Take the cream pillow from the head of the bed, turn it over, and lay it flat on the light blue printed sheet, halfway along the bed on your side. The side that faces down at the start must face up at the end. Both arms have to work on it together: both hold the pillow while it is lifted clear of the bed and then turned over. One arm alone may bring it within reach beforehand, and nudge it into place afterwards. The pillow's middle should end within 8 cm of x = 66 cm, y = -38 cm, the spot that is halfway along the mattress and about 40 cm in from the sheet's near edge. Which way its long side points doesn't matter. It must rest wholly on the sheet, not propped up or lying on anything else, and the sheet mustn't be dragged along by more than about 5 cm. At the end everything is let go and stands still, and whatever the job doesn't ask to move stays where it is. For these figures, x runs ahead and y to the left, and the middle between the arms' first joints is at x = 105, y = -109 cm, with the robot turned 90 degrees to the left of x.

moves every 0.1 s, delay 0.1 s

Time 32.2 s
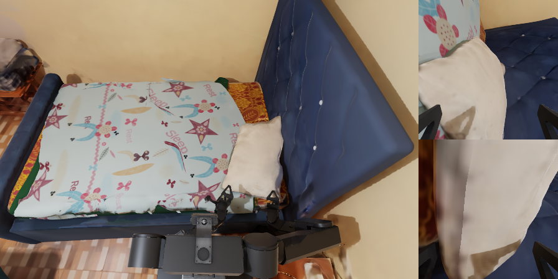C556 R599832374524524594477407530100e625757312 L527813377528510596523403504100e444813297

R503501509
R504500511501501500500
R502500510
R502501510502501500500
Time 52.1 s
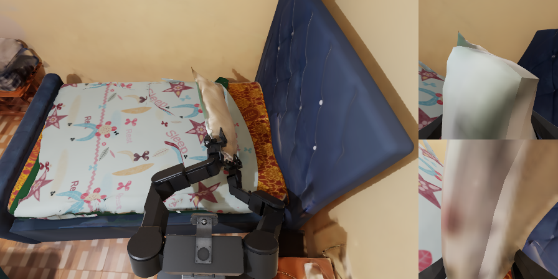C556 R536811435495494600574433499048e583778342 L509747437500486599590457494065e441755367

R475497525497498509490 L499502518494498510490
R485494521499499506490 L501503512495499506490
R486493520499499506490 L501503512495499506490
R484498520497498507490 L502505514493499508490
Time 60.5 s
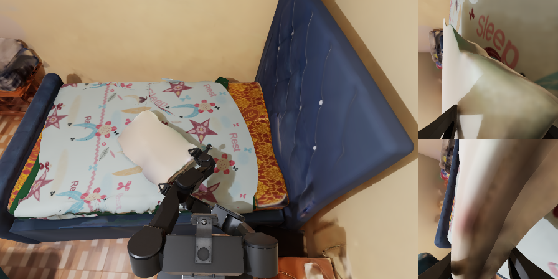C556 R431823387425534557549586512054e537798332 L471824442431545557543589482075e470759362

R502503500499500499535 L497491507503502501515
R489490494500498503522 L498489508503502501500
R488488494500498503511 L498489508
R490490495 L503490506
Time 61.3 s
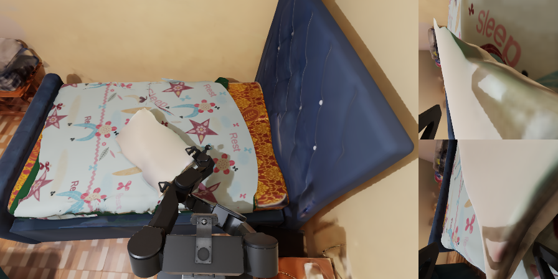C556 R433825388428537558552585511099e539798331 L469823442430544557542589483101e468759362

R520498485500504500500 L521498484500503500500
R516499485 L520501489499505500500
R520503488500503500500 L519500489499506500500
R520499491500504499500 L516497488499505500500
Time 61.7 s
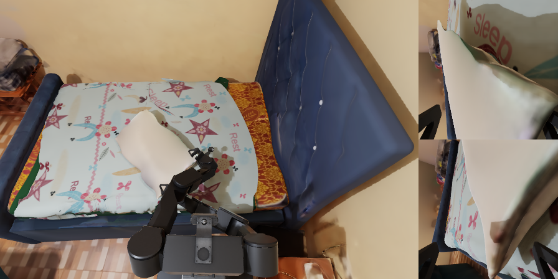C556 R437824383429536560551586508099e542801328 L475822438432544559543589483101e466758363

R520496489501504500500 L517496488499506500500
R513499492 L510498493499503501500
R515493491500505499500e511504493 L513497488499507501500
R521486490501509499500e511506489 L517490483499510500500
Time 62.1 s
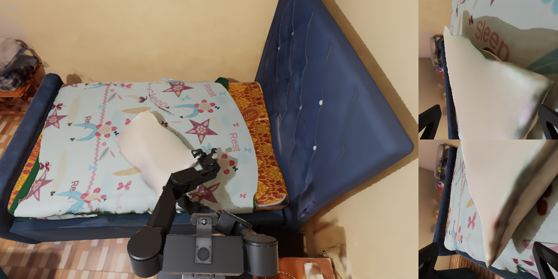C556 R442822380433537564552586505099e546803324 L479819435435543562541589481101e463755365

R514488488501505501500 L515494487498509500500
R505498491 L508500494498504500500
R504503499 L503507494
R504504501 L502508494
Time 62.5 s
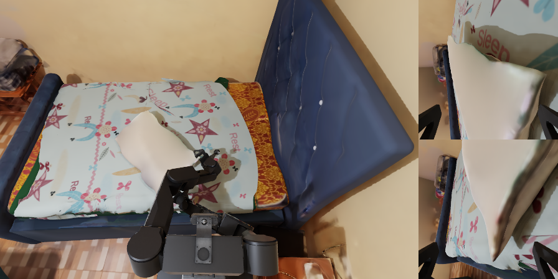C556 R445817377436535568551586503099e548805321 L483815433440543567540589479101e460752367

R504504501 L502508494
R504504501 L502508494
R504504501 L502507495
R503504501 L502504497
R502503501 L501504497
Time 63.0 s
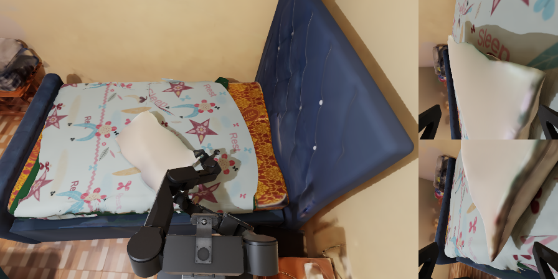C556 R446818377436536568551586503099e548805321 L483815433440543567540589478101e460752367

L500504498
L501504498
L500503498
hold
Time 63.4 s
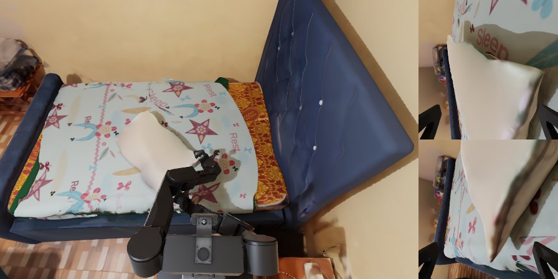C556 R446818377437536569551586503099e548805321 L483816432440543567540589478101e460752367

hold
hold
hold
hold
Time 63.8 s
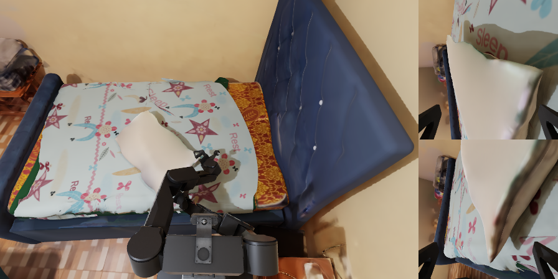C556 R446818377437536569551586503099e548805321 L483816432440543567540589478101e460752367

hold
hold
hold
hold
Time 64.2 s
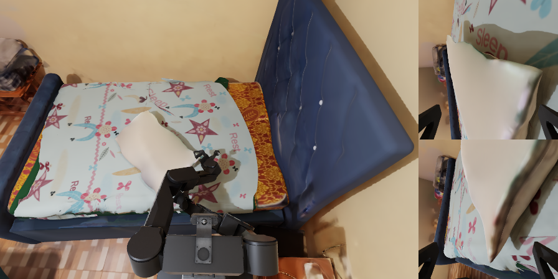C556 R446818377437536569551586503099e548805321 L483816432440544567540589478101e460752367

hold
hold
hold
hold
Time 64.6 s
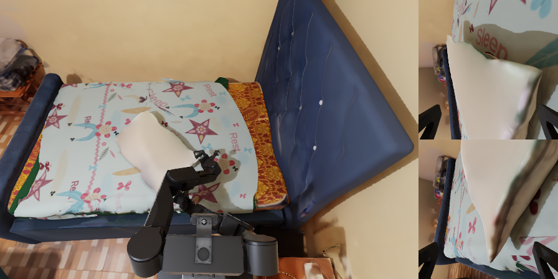C556 R446818377437536569551586503099e548805321 L483816432440544567540589478101e460752367

done
